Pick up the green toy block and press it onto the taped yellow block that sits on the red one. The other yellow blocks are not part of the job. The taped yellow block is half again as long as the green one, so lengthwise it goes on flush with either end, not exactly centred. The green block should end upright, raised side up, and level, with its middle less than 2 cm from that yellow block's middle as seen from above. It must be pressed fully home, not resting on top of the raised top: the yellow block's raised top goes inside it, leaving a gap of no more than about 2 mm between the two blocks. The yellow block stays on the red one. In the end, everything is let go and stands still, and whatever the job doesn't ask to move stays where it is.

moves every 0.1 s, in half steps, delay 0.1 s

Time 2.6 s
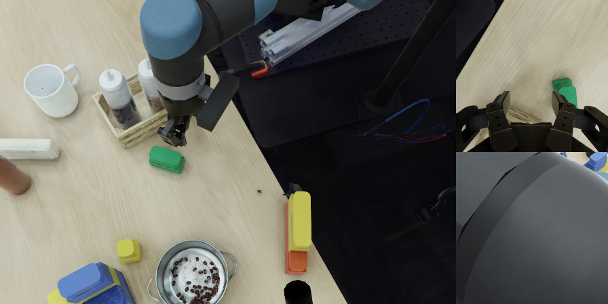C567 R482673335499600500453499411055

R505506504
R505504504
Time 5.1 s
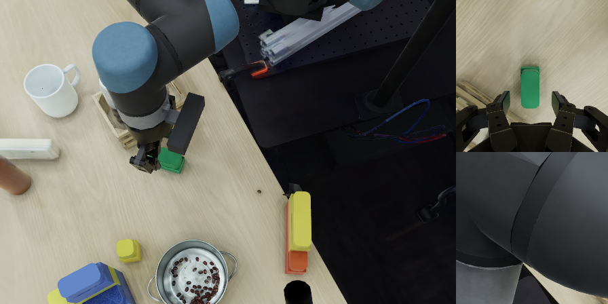C567 R469674324500600500469500405055

R503556501
R503558501
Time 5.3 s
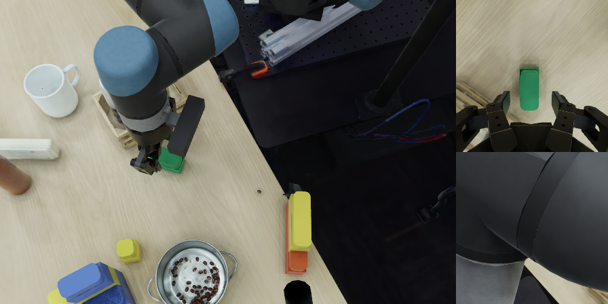C567 R469676324500600500469500405055

R504558502
R504546502
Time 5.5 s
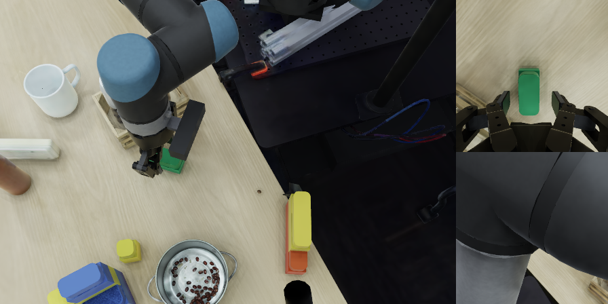C567 R469679324500600500469500405055

R504536502
R504526502500500500460
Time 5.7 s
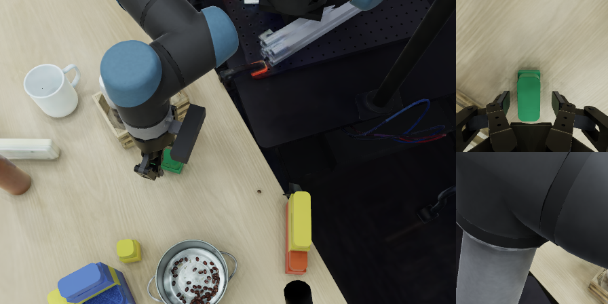C567 R469682324500600500469500405055

R503518501500500500460
R503512501500500500460
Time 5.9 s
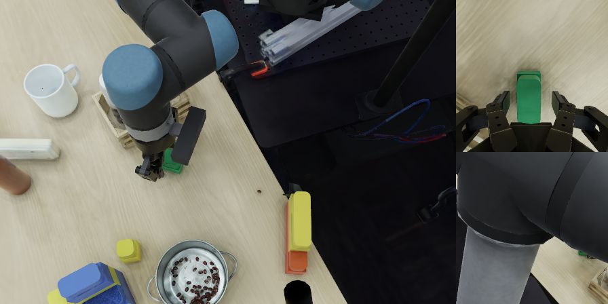C567 R469684324500600500469500405055

R503506501
R503504501500500500460
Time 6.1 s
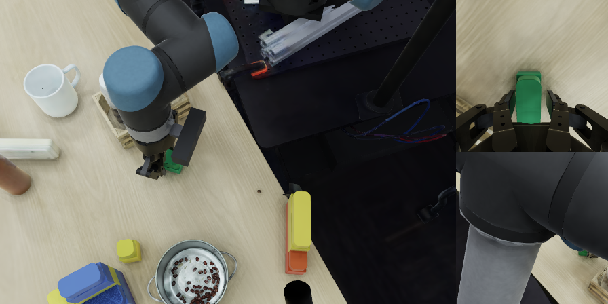C567 R469685324500600500469500405035

R504502502500500500471
R504500502500500500471
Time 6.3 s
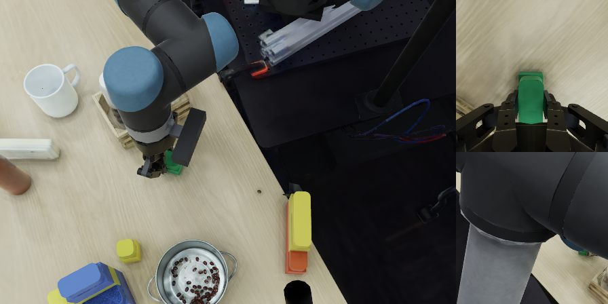C567 R469685324500600500469500405029

R504500502500500500471
R504498502
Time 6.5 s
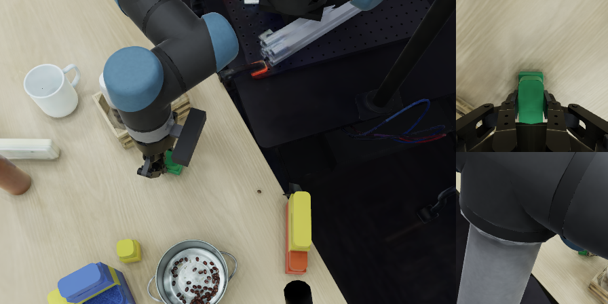C567 R469685324500600500469500405029

R504498502
R504498502
R504498502
R504500502
hold
R501474502
R501448502
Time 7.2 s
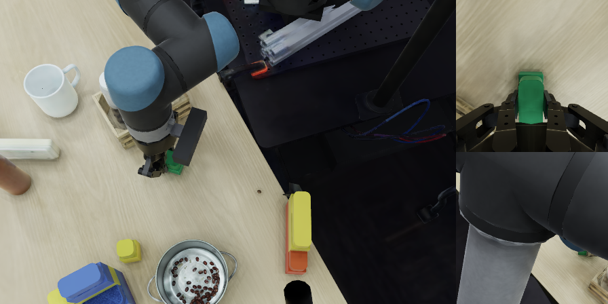C567 R470685324500600500469500405029

R502398499500520500490
R503356498500540500490
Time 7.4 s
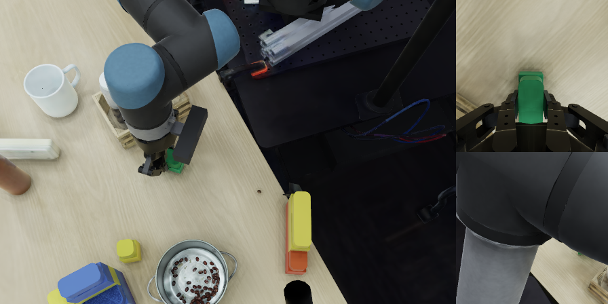C567 R470682324500600500469500405029

R524330482500560500490
R544318469498572501490
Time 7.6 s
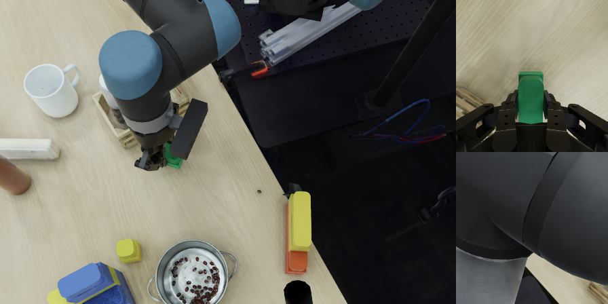C567 R470675324500600501463501407029

R583342444498580501490
R614370426498582501490
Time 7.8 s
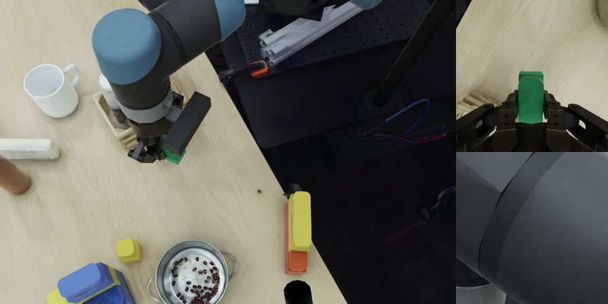C567 R473665323500600501450501413029

R641412409498584501490
R661446399498584501490
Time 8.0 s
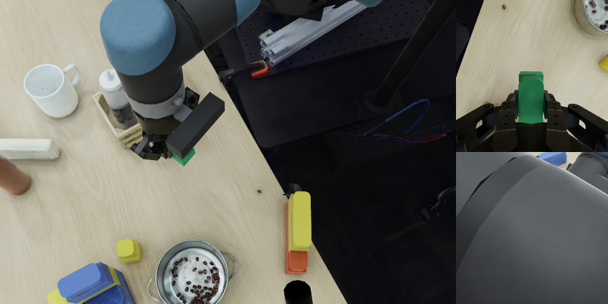C567 R479656319500600501436501423029

R671470392498584501490
R676484389500586500490
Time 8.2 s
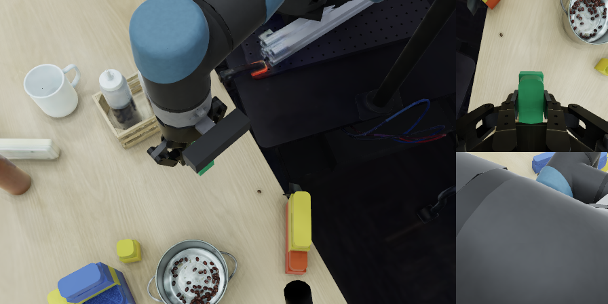C567 R488653313500600500424500435029

R679492387500586500490
R681498386500586500490
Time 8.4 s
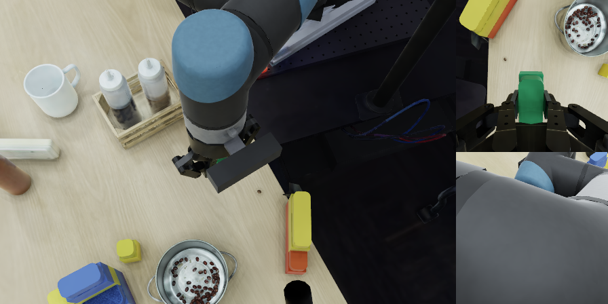C567 R499651306500600500413500450029

R669508393500582500490
R659516400500580500490
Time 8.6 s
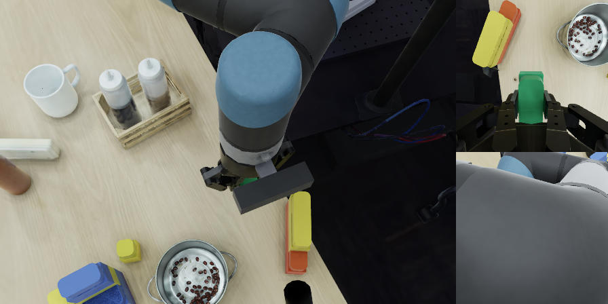C567 R510651300500600500406500466029

R628528418500572500490
R601538435500564500490
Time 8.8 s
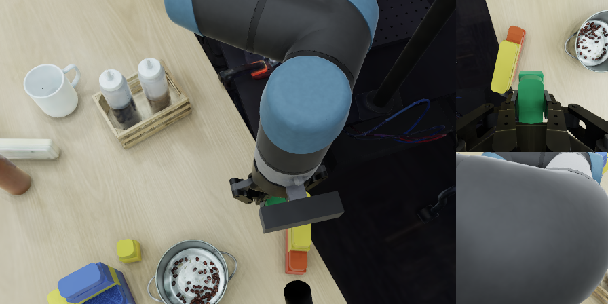C567 R519652294500600500402500482029

R566538455500546500490
R540534470500530500490
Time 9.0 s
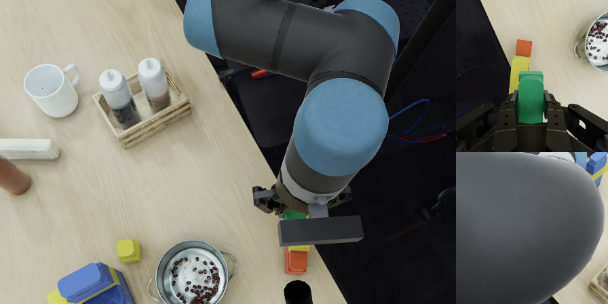C567 R526654290500600501400500496029

R521524481498518501490
R510516486498508501490
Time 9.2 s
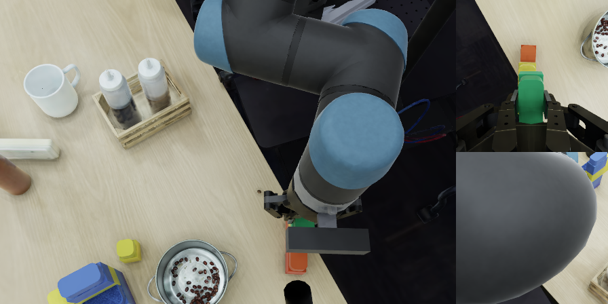C567 R529656288500600501400500504029

R503508491
R500506493
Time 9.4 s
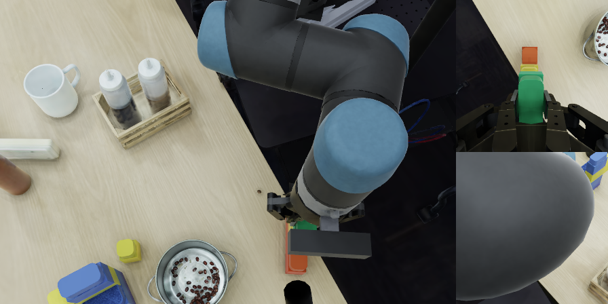C567 R530657288500600500400500506029

R500504496
R498504497
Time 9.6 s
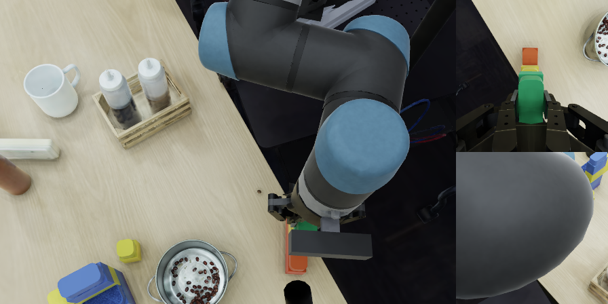C567 R530657287500600500400500506029

R498504497
hold
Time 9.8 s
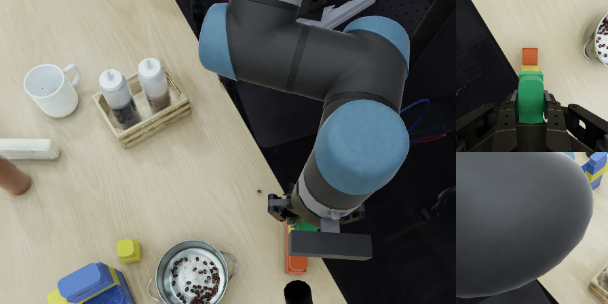C567 R530657287500600500400500506029

hold
hold
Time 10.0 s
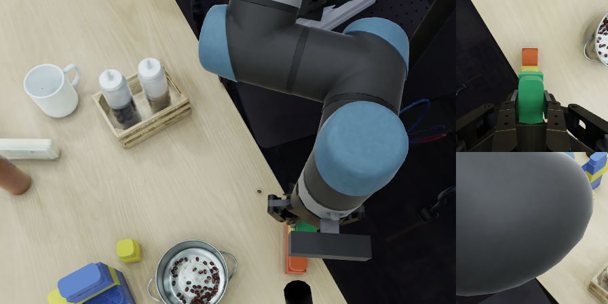C567 R530658287500600500400500506029

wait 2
R503504501
R505512504
R505518504
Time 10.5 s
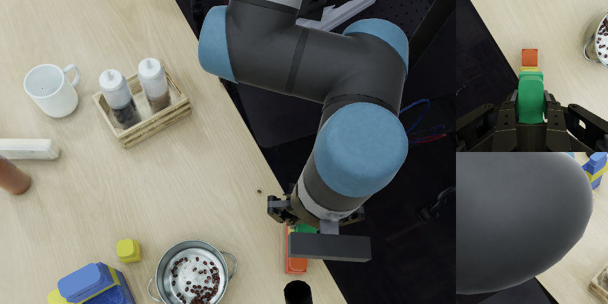C567 R530658287500600500400500506029

R505522504
R505526504
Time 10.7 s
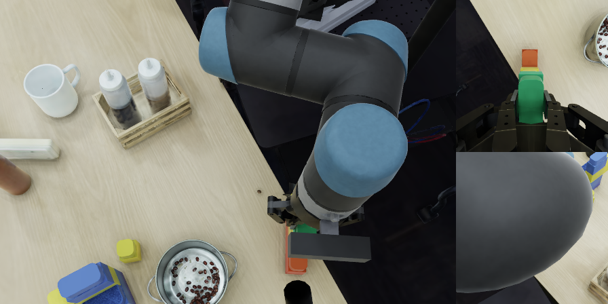C567 R530658287499600500400499506029

R503528505
R503530505
